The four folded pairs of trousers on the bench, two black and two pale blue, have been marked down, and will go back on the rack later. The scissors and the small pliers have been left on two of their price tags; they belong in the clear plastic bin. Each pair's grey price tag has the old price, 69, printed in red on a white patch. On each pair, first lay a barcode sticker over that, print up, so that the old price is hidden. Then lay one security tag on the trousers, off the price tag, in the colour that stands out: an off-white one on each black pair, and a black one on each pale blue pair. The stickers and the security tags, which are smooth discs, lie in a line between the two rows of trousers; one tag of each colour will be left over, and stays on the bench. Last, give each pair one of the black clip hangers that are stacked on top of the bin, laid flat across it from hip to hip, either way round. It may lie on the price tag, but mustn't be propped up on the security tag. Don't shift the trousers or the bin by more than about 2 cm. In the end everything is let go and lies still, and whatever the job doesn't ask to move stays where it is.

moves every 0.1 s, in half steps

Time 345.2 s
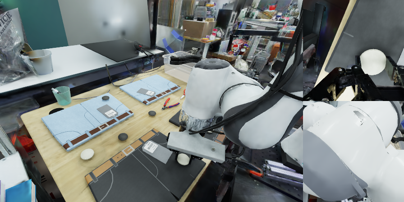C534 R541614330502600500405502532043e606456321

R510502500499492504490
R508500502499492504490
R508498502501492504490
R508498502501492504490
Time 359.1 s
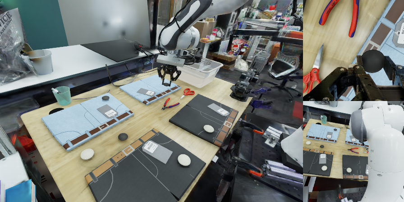C534 R535601448497600497404498529039e595472367

R528512605506498493490
R528516603504498493490
R517518578504498493490
R514532567504498493490
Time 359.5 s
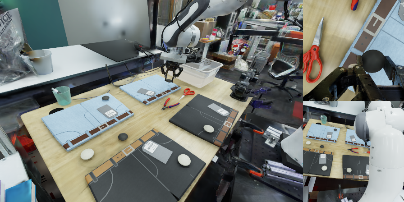C534 R539601459498600498404498529039e595475372

R508544557504496493490
R505550550503496495490
R501544541503498495490
R497544532
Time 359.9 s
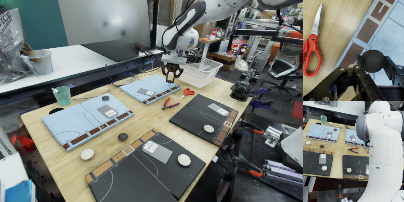C534 R542606465500600499404500529039e594480376

R492542525
R489540520
R490538518
R490536518
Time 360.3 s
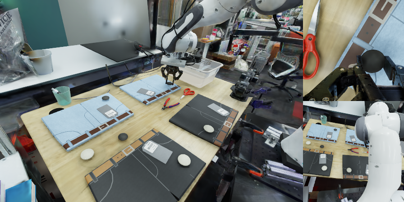C534 R542609466500600498404501529039e593483377

R491536521
R491534521
R491534523
R491528523
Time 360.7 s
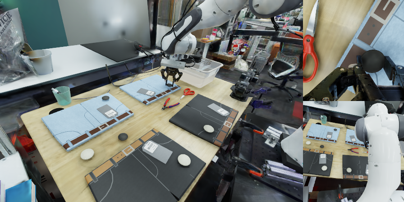C534 R542612466501600497404501529039e592484378

R491522521
R491518521
R489516520
R489516520
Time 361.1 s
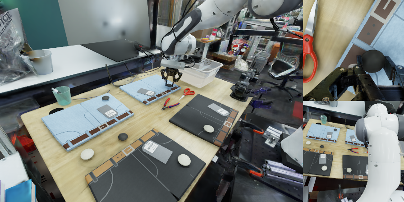C534 R542612466501600497404501529039e592485378

R492516519
R492516517
R495514511
R496508507
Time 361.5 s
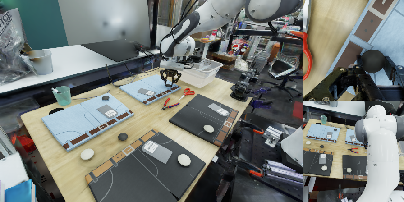C534 R541615468501600499404501528039e591487379

hold
hold
R500496498
R501496496
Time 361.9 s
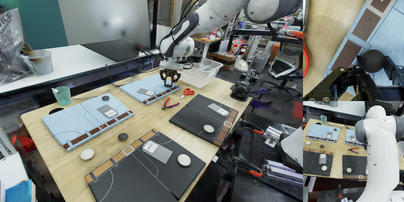C534 R541615469501600500404501528039e591488379

R503498497
R503498497
R503498497
R503498497
R503498497
R503498497
R503498497498500500518
R503498497498500500518
R503498497498500500518
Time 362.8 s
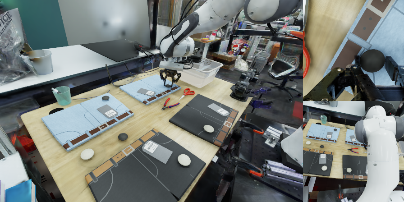C534 R541615469501600500404501528050e591488379

R501498496498500500511
R501498494
R501498494
R501498496
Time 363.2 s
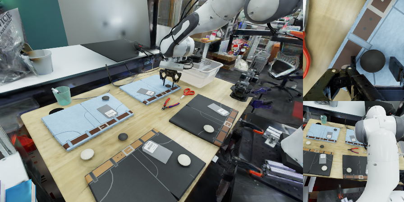C534 R541615469501600500404501528057e591488379

R501496496
R500496498
hold
hold
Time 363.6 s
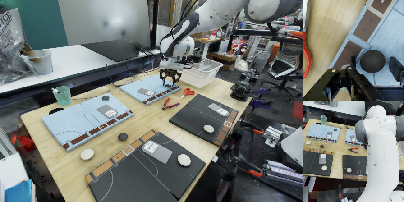C534 R541615469501600499404501528057e591488379

hold
R500472500
R500446500
R502420500
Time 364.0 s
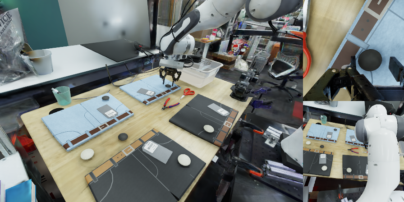C534 R540611469499600498404500528057e592486379

R506404499
R513398499
R517400498503500495500
R515402495504500493500
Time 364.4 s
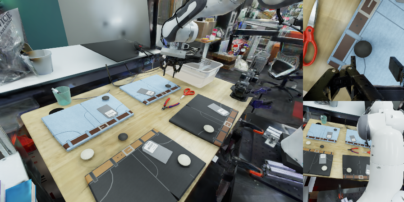C534 R539596469497600497404498528057e596478377

R515406495504500493500
R513408497504502493500
R515408497506502493500
R515408499506502493500
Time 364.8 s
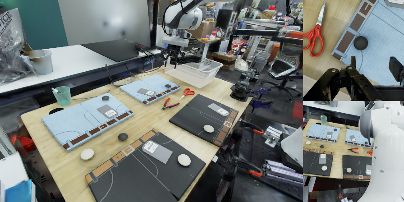C534 R540581469497600497404498527057e599471374

R513408499504502493500
R513410499504504493500
R510410500504504493500
R507438504506504491500
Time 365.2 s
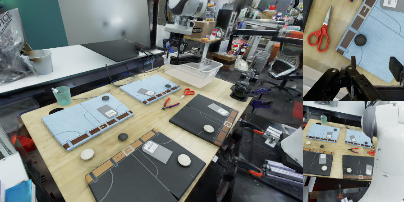C534 R541567468497600497404498527057e603466371

R505464507506502491500
R504490509506502491500
R504502511506502491500
R504504511506502491500
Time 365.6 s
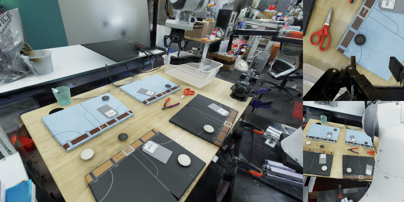C534 R541564467497600497404498527057e604464370

R504504511506502491500
R502504511506502493500
R500506510503502495500
R498504510
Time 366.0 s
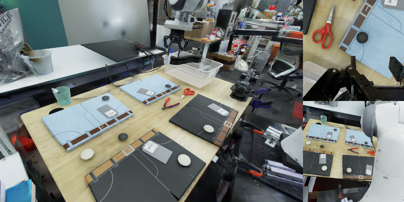C534 R541564468500600499404500528057e604465370

R498502508
R499500506
hold
hold
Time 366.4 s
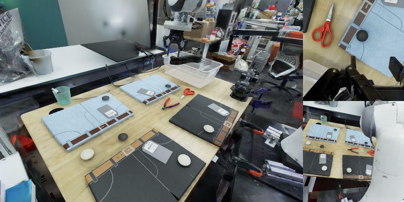C534 R541565469501600499404501528057e603466370

hold
hold
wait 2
R511498515500506502500e501502504
R539494556502518502500e496516520
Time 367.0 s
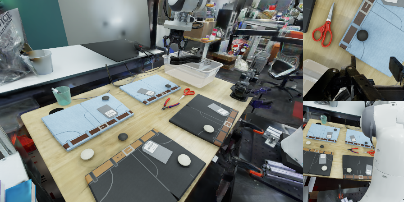C534 R542564470501600500404501530057e602467371

R577486614503536505500e488538542
R610476668505552507500e483566566
R632462706508560508500e482592588
R632450716515558507500e485612603
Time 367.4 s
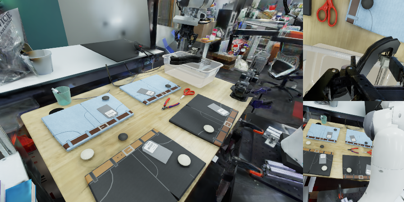C534 R562558493499600503416497554057e602473378

R610446703520548504500e488628606
R574454672521534499500e496634602
R535472635518520492500e503634595
R502498599513508487500e510626584
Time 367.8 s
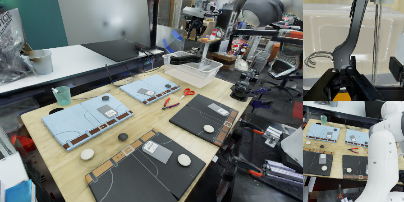C534 R576548517498599511428491569057e601487390

R485520568509500486500e517608571
R481528547507498489500e519582553
R489522532504498493500e518552537
R499506524
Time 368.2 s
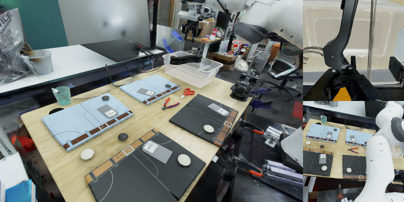C534 R574553521506599513427495568057e601499397

R503492521
R506482520503500507500
R504480519504502509500
R505486515503502507500
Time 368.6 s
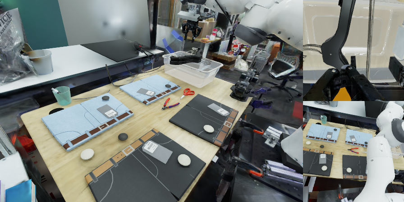C534 R574552523505599514427494569057e603500398

R502492509
R498498502
R494500499
R495500497
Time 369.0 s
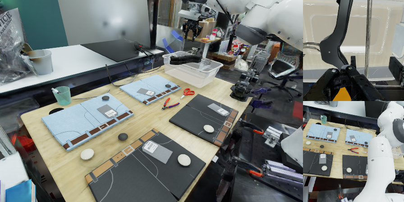C534 R574551524504599515428493569057e604500399

R497502497
hold
hold
hold
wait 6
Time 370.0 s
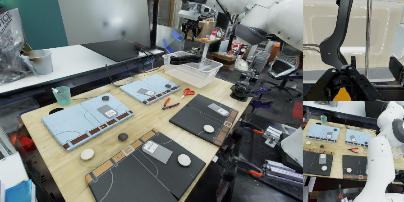C534 R574552524504599515428493569057e604500399

hold
hold
hold
hold
R497520505502496500476
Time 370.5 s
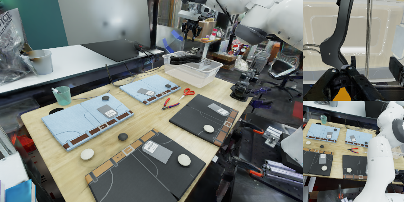C534 R574552524504599514428493569057e603500399

R494542509502494502476
R493564513503492503478
R494578517506490501489
R496562516506492501500
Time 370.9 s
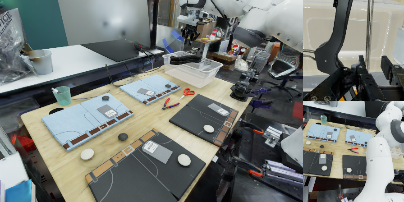C534 R573560524503599515427492568032e602502398

R498556516504492501500
R498548516504492501500
R498542518503492503500
R498532516504492501500
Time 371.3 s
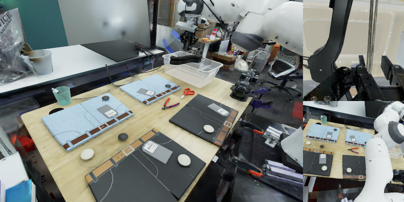C534 R572568525502599515427492567032e600506398

R500528516504494501500
R500524516504494501500
R500524516504494501500
R500522516504494501500
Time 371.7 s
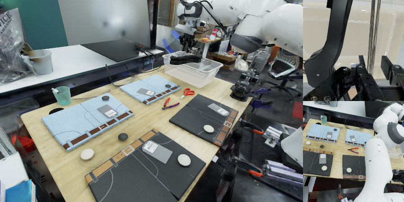C534 R572571525503599515426492567032e600507398

R502522517503494503500
R502522517503494503500
R502522519503494503500
R502516517504494501500
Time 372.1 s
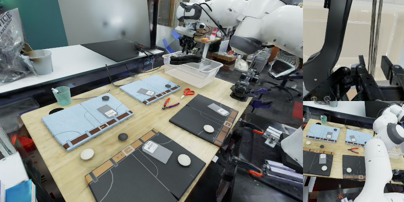C534 R572574526502599515427491567032e600508398

R502510517504494501500
R501506515504494501500
R501504515502494500500
R501502515502494500500
R501502515502494500500
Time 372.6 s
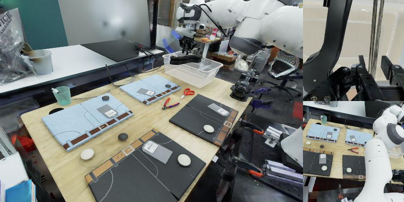C534 R572575526502599516426491567032e600509399

R501502515502494500500
R500502510
R498502508
R497500503
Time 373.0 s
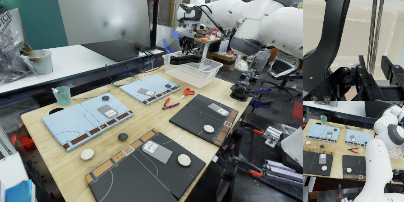C534 R573575528502599516425491565032e601510400

hold
hold
hold
hold
hold
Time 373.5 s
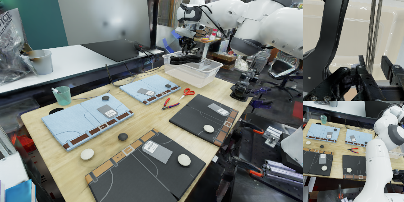C534 R572575528502599516424490565032e602510400

R502500498500502500468
R502500498500502500468
R502500498500502500470
R502500498500502500481
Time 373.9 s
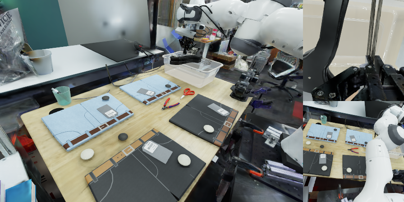C534 R572575528502599516424490565007e602510400

R502500498500502500491
hold
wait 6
R499472496
R497444493
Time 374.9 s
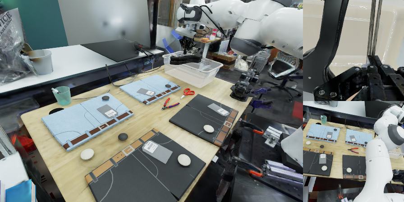C534 R573575528502599517425490565005e601509399

R488432471
R477426446
R466444414
R462464395
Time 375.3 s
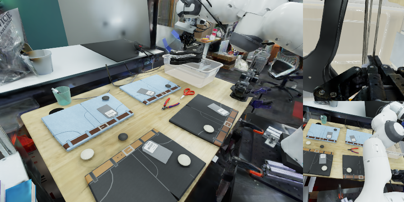C534 R569566524501598519426488567005e596505393

R466482388494496499496
R472492387496496499496
R479494393
R482492398
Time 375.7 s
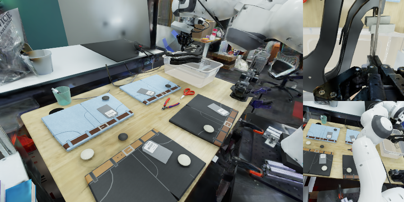C534 R562566509501598517427489568005e585501378

R480490397498494498496
R478490399498494500496
R475488400498494500496
R475490402498494500496
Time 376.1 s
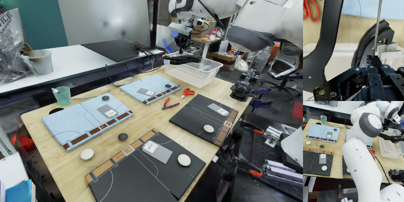C534 R558567496502599517427490568005e580498366

R475492402500494500496
R475492404
R473494402
R471494403
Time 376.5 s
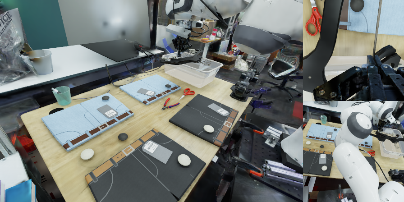C534 R552568480502598517426490567005e576496351

R468496405
R468496407
R466498406
R465498408
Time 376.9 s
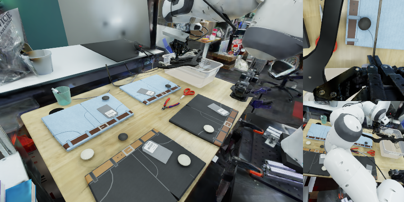C534 R548569466502598517426490566005e575495338

R463500408
R463500408500500502496
R463502410
R463502410
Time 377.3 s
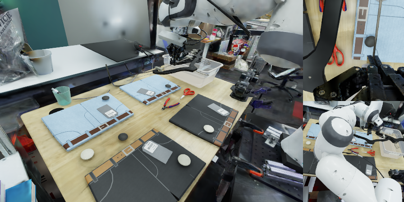C534 R542572452503599517426491566005e576495326

R463504412
R464504414
R462504414
R462504415
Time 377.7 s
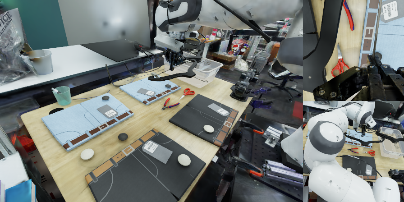C534 R538574440503599516426491567005e578495317

R462504415502502502496
R461506417
R461506417
R461508419
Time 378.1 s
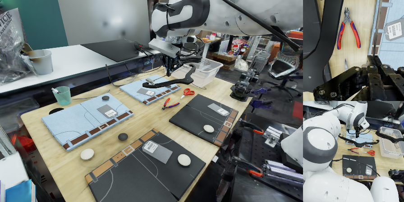C534 R532577424502599516427491567005e582495306

R461508419
R461510419
R461510419
R459512417
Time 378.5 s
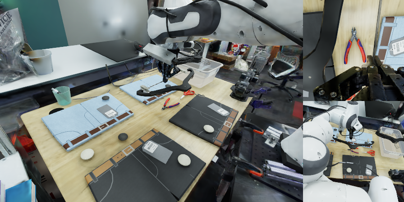C534 R527579413502599516427491568005e585497298

R459512417
R457514417
R458516415
R458518415
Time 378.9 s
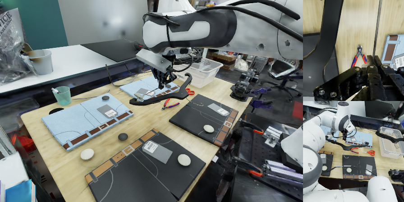C534 R521581398502599517427490567005e590499290

R458518415
R458518413500502500496
R456518412
R454518412
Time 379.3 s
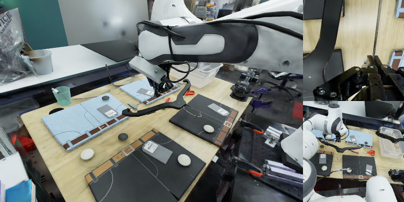C534 R517584385502598517428490568005e594500284

R452518411
R450518411
R451518409
R451518409
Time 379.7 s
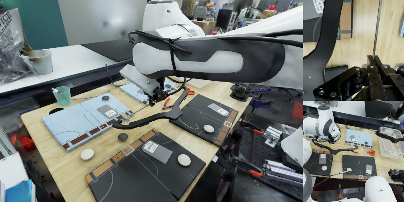C534 R511587372502598518428489568005e598502280

R451518407
R454518405
R454518405
R454518405
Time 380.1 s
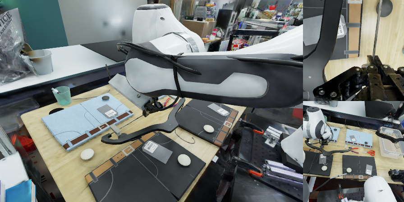C534 R506589360501598518428489568005e600504277

R454520405
R454522405
R454526405
R456528406498502498496
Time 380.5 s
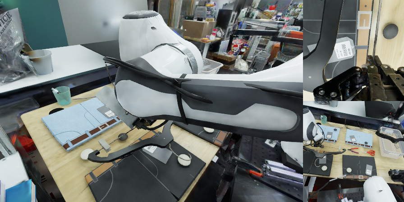C534 R501592347501598518428488568005e602506275

R458542413
R461554419
R472544444
R476548462
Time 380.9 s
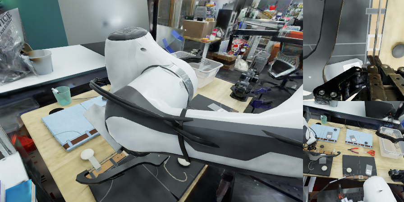C534 R497600335502598518429489569005e603510274

R478550472
R477552474
R476540480
R476536486e480504516
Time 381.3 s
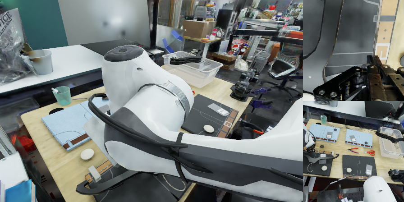C534 R496606333503598518429489569005e602514273

R477530491e480498518
R478528489
R480522489
R480520487
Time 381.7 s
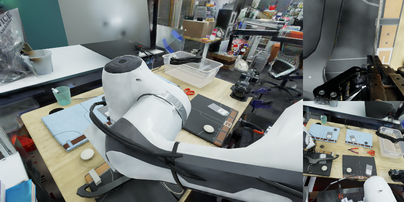C534 R496611333503598519429489569005e601515274

R480518487
R480520487
R480520487
R482516490e482492514
